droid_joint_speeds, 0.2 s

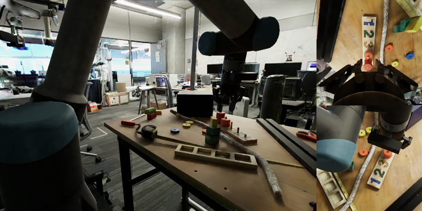R joints -194 -69 97 -120 -82 104, 629 18 93, 6 13 -99, -89 46 1, 45. Camera -1 -319 250, 61 76 -21, 78 -63 -2

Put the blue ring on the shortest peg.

[0.00, 0.01, 0.00, -0.01, 0.00, 0.00, 0.47]
